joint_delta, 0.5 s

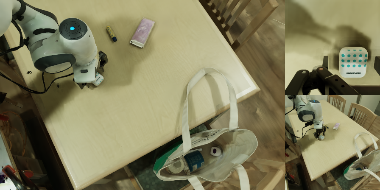R joints 27 33 -15 -131 22 161 62, 506 67 17, -1 -2 -100, 93 38 -1, 75. Camera 486 -347 1032, 14 25 -96, 88 -47 0

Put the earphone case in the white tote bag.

R481503515504505505483501
